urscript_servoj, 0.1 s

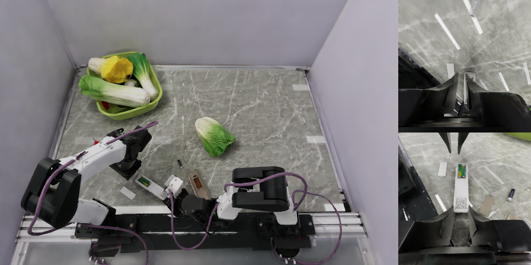R joints 84 115 33 59 26 11, 104 107 18, 52 78 -34, 84 -55 0, 35. L joints -28 79 42 -58 -22 -84, 176 251 56, 12 37 -92, 83 -55 -11, 21. Camera -191 19 969, 51 -3 -86, -1 -100 3
servoj([1.4692, 2.0120, 0.5721, 1.0321, 0.4529, 0.1976]) # right
rq_move(153) # right
servoj([-0.4885, 1.3722, 0.7317, -1.0068, -0.3923, -1.4607]) # left
rq_move(194) # left

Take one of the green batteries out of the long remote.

rq_move(188) # right
servoj([-0.5159, 1.3253, 0.7696, -1.0192, -0.2578, -1.4954]) # left
rq_move(196) # left
